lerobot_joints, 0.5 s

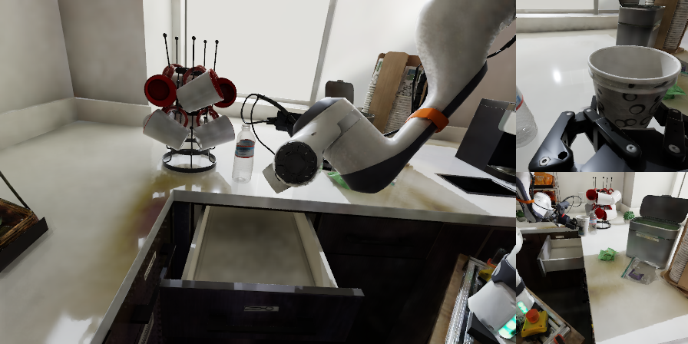R joints 23 15 13 -129 -76 97 -37, 524 78 123, 44 -84 -31, -88 -47 2, 75. Camera 172 682 369, 60 -69 -41, -71 -69 12
{"j1.pos": 22.7, "j2.pos": 14.8, "j3.pos": 13.3, "j4.pos": -129.1, "j5.pos": -76.0, "j6.pos": 96.5, "j7.pos": -36.8, "grip.pos": 84}

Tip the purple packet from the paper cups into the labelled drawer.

{"j1.pos": 24.6, "j2.pos": 9.8, "j3.pos": 17.8, "j4.pos": -130.8, "j5.pos": -81.2, "j6.pos": 121.9, "j7.pos": -28.3, "grip.pos": 84}
